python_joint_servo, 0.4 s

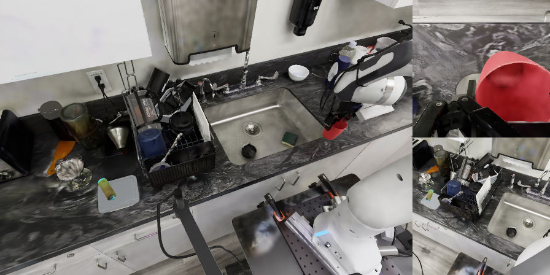R joints 0 -5 -35 -153 -5 149 -33, 342 -238 118, 0 0 -100, 0 100 0, 76. Camera -45 490 810, 59 -22 -78, -35 -94 0
arm.servo_j([-0.005, -0.090, -0.619, -2.676, -0.080, 2.603, -0.574])
arm.gripper.move(0.076)

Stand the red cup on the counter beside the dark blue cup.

arm.servo_j([-0.057, 0.081, -0.676, -2.512, 0.097, 2.569, -0.841])
arm.gripper.move(0.036)
